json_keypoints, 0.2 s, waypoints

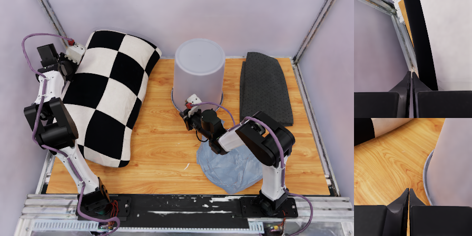R 367 15 76, 73 66 -19, 68 -74 2, 0. L 530 494 163, 78 3 -62, -33 -83 -46, 0. Camera -168 5 962, 50 3 -87, 1 -100 -3
{"right": {"points": [279.5, -64.9, 97.9, 359.8, 22.0, 75.4, 373.3, 7.3, 75.7]}, "left": {"points": [436.4, 489.6, 237.6, 527.2, 485.3, 158.6, 533.7, 501.9, 167.8]}}

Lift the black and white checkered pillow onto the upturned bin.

{"right": {"points": [295.0, -42.0, 92.4, 378.0, 43.6, 75.8, 391.2, 28.5, 75.9]}, "left": {"points": [420.7, 433.6, 227.7, 507.7, 427.9, 144.6, 514.0, 445.2, 152.5]}}
